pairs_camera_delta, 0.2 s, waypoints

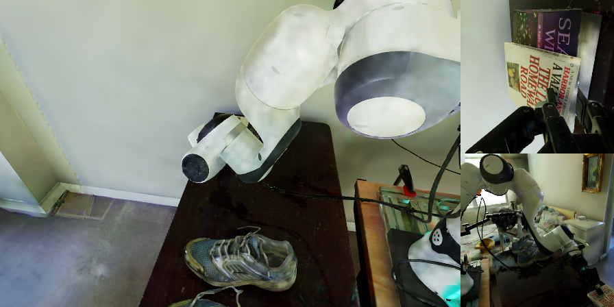R -10 -33 924, 20 -20 96, -11 97 23, 24. Camera 642, 0 -74 -67

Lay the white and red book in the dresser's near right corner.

position x=+2 y=-38 z=-31 rotation rx=-0.2 ry=+0.2 rz=+0.0 grip=-24
